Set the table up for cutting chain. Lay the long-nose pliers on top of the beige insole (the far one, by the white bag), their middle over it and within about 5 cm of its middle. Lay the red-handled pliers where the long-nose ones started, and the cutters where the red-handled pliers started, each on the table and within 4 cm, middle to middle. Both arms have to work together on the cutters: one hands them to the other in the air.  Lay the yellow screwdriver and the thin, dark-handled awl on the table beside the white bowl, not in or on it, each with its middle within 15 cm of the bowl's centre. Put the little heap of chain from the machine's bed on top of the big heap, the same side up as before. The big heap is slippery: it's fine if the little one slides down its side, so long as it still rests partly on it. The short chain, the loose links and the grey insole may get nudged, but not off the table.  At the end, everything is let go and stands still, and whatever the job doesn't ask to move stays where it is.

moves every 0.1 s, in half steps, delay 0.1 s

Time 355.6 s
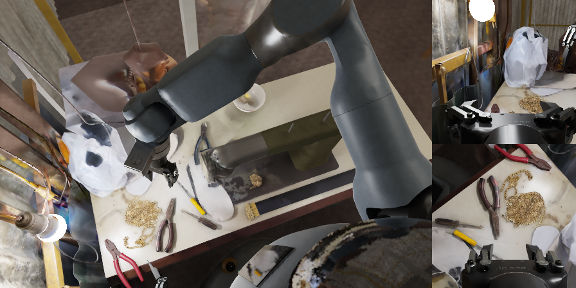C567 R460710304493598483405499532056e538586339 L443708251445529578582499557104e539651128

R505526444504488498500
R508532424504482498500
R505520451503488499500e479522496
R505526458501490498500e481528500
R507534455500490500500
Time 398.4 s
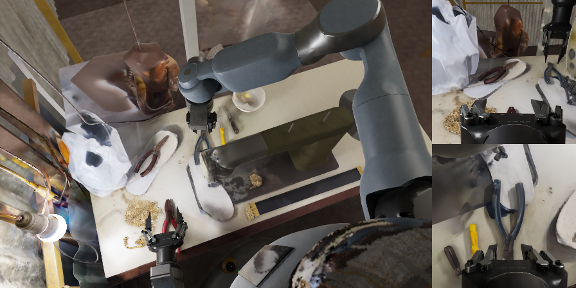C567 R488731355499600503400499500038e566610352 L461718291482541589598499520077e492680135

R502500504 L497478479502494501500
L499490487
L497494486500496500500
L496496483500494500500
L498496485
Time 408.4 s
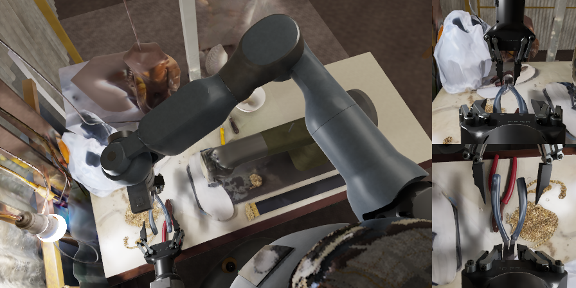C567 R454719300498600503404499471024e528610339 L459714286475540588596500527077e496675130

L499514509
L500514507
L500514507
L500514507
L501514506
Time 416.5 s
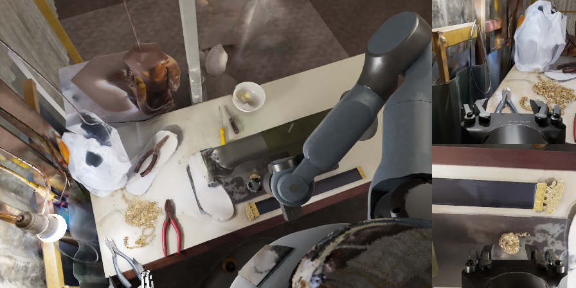C567 R531735317486593532407499462053e595620350 L434723254443536574579499561073e515661123

R498506499
R498506499
R498508499
R498508499
R500500500
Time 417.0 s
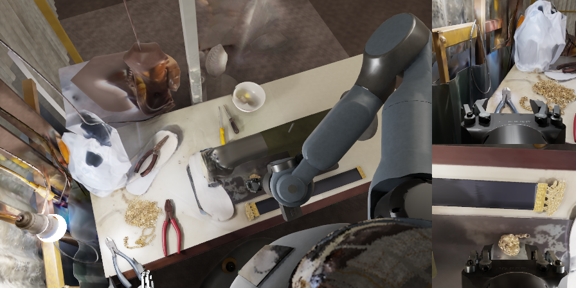C567 R531736317485593532407499462053e595620350 L434723254443536574579499561073e515661123

hold
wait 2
R500500500500500500460
R500500500500500500460
R499502497500500500460
R502500497500500500465
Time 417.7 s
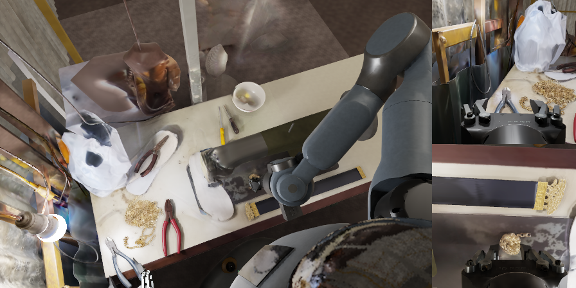C567 R531736317485593533407498462035e595620350 L434723254443536574579499561073e515661123

R501498498500500500465
R501498498500500500465
R502492494
R503486488
R503470488
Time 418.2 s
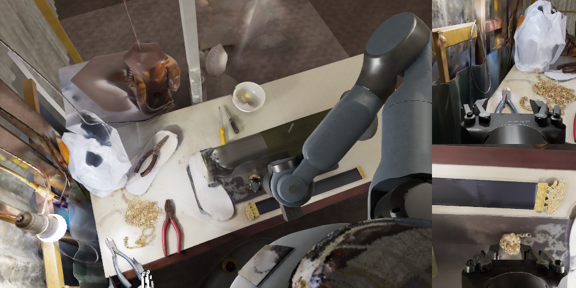C567 R531735317485593533407499462035e595620350 L434723254443536574579499561073e515661123

R502460489
R500472493
R497488493
R499496497
R499496497
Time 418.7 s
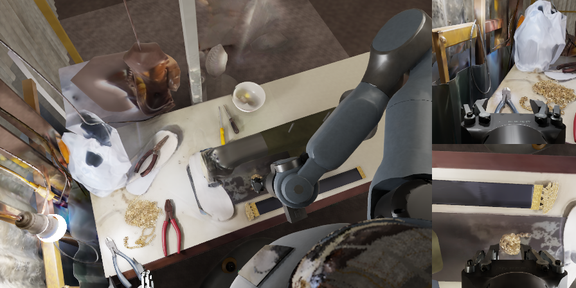C567 R532730315485593533407499462035e596618349 L434723254443536574579499561073e515661123

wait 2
R485494479489496502490
R473490457479492503490
R456486451479484503490
R449486449483478501490
R453490458487480501490
R448492462491478499490
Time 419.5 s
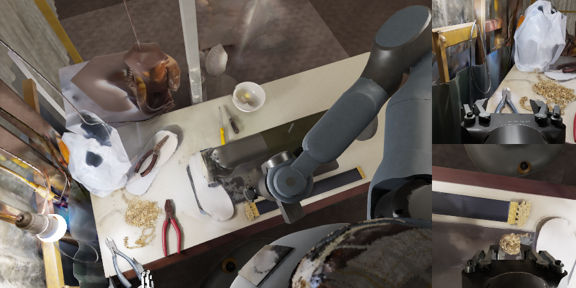C567 R524728304482597516413491452035e594616350 L434723254443536574579499561073e515661123

R445494460492472497490
R448494470495476497490
R449494472498476496490
R439494469499472494490
R445496475499476497490
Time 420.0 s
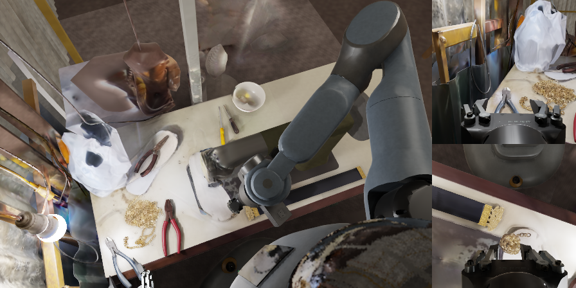C567 R512726293483598505425491434035e578616352 L434723254443536574579499561073e515661123

R443496481500480496490
R439496476502478494490
R423494475502478497490
R452498486501488498490
R449498494503492499490e444490488
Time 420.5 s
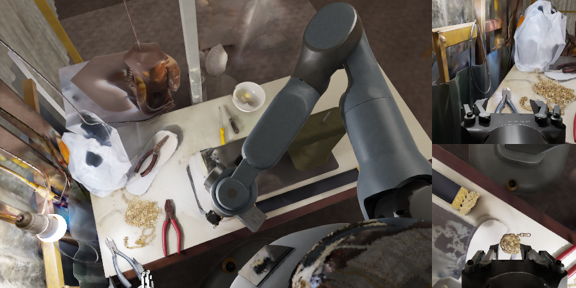C567 R498725287487599502439494421035e557615351 L434723254443536574579499561073e515661123

R440498490502490497490e431488482
R422494489504488498490
R446496496503494499490
R447496502503496502490
R436498504505494503490
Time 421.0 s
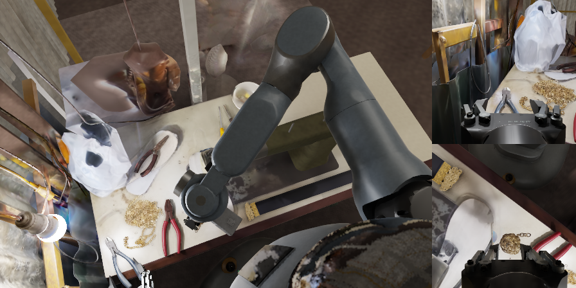C567 R484724284488599503445496417035e543614347 L434723254443536574579499561073e515661123

R420494504507494504490
R446496506505498503490
R447498509504498505490
R436500512506496506490
R420496514506496509490
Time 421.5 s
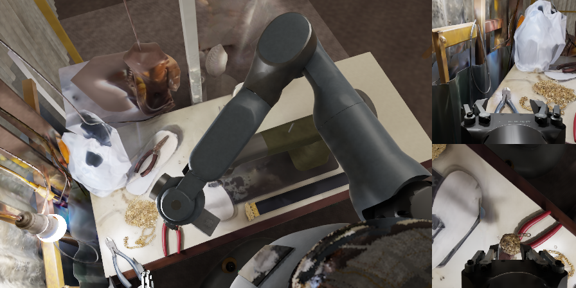C567 R468723285485599507449498414035e534614343 L434723254443536574579499561073e515661123

R446498511504498505490
R448502512504498505490e484520492
R435504513505496508490e480528490
R425506514505496510490
R450504511503498507490
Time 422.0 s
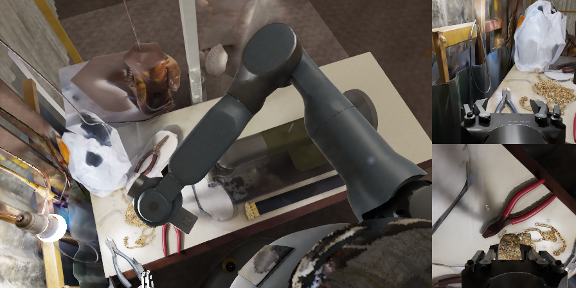C567 R454723288479597511451499413035e528617340 L434723254443536574579499561073e515661123

R455516512504498505490
R442528513505498508490
R457524508504498505490e486530489
R480528509e494532494
R485534505501500503490
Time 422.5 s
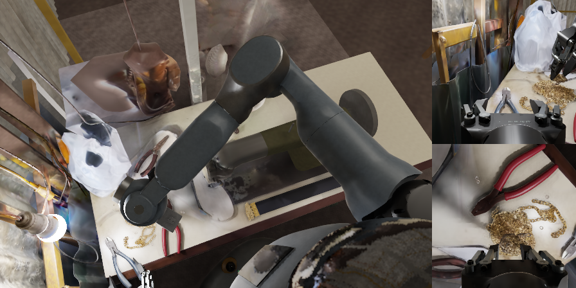C567 R442727291474595513453499412035e524621337 L434723254443536574579499561073e515661123

R489532502
R498524499
R498510499500500500517
R500504500500500500517
R498494499500500500515
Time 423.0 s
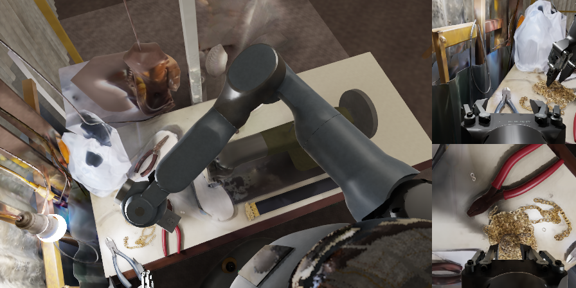C567 R441732291473595514453499412046e523624336 L434723254443536574579499561073e515661123

R498486499500500500505
R498468499
R500456500
R500446500
R500442500
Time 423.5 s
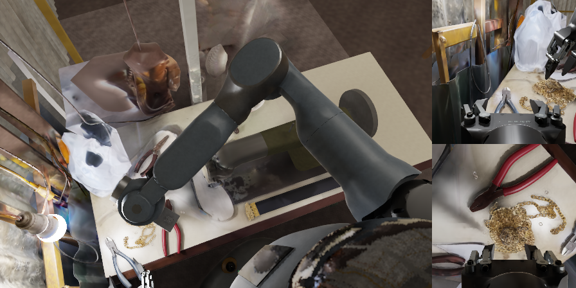C567 R441724291473595514453499412051e524621337 L434723254443536574579499561073e515661123

R498462499
R497486501
R503502499
R503502499
R503502499
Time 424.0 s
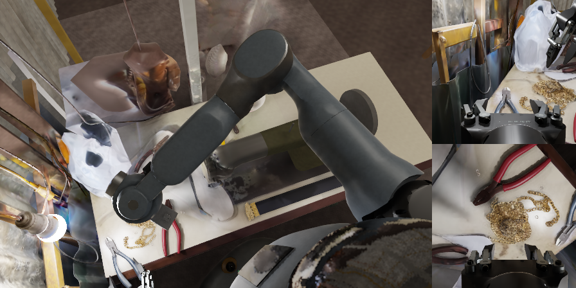C567 R440719291472595514453499412051e524617338 L434723254443536574579499561073e515661123

hold
hold
hold
hold
hold
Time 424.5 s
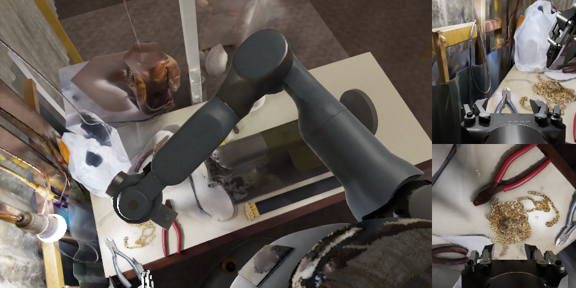C567 R440719291472595514453499412051e524617338 L434723254443536574579499561073e515661123

hold
hold
hold
hold
hold
